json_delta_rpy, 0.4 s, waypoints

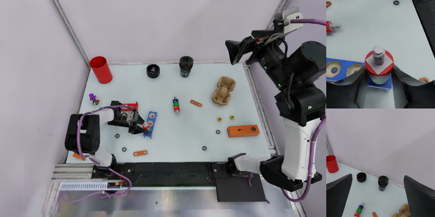R 270 -202 611, 91 39 15, 38 -92 8, 88. L 213 134 96, -6 -98 -21, -100 6 1, 36. Camera -183 30 969, 51 1 -86, 0 -100 -2

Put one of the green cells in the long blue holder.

{"right": {"position": {"x": 0.0, "y": -0.1, "z": 0.3}}, "left": {"position": {"x": -8.0, "y": 0.8, "z": -18.9}, "rotation": {"roll": 0.5, "pitch": 1.9, "yaw": 0.0}, "grip": 0.26}}
